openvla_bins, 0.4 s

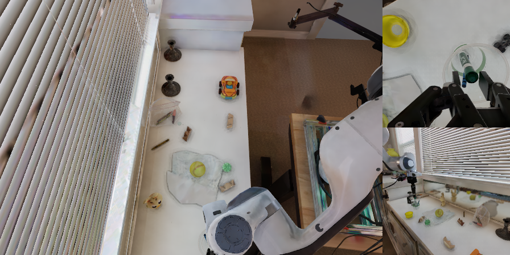R 79 356 778, -1 44 90, -48 79 -39, 32. Camera 989, 0 -45 -89

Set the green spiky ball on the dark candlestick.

138 91 147 129 121 115 93
